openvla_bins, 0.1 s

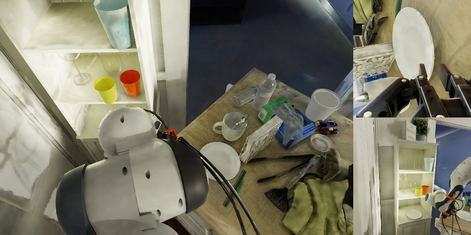R 54 142 891, 86 39 33, -49 46 74, 26. Camera 922, 0 -59 -81

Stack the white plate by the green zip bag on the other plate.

128 129 129 128 128 128 73
